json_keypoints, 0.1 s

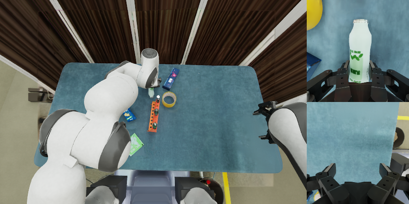R 352 -435 300, 0 0 -100, -100 -3 0, 85. L 660 9 19, 0 0 -100, -12 99 0, 34. Camera 242 -18 848, 34 1 -94, 2 -100 0
{"right": {"points": [352.0, -435.0, 419.8, 404.2, -433.9, 299.8, 299.3, -436.9, 299.9]}, "left": {"points": [659.9, 8.5, 138.6, 656.6, 35.8, 18.7, 662.9, -17.8, 18.5]}}

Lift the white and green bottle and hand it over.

{"right": {"points": [352.1, -435.0, 419.8, 404.3, -433.8, 299.7, 299.4, -436.8, 299.9]}, "left": {"points": [657.1, 10.3, 139.6, 655.6, 20.8, 19.7, 658.0, 0.8, 19.6]}}
